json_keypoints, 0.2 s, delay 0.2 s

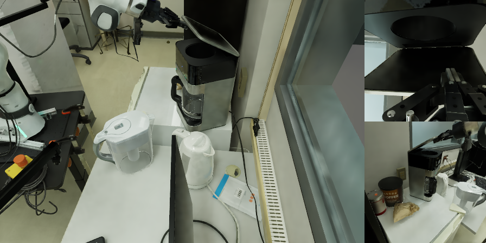R 721 40 569, 88 5 -47, -5 100 1, 0. Camera 626 -846 967, 7 70 -71, 100 -10 0
{"arm": {"points": [614.7, 33.6, 624.8, 721.3, 29.7, 568.9, 720.2, 50.1, 569.0]}}

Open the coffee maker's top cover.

{"arm": {"points": [684.2, 51.7, 648.9, 791.0, 48.1, 593.4, 789.9, 68.0, 593.4]}}
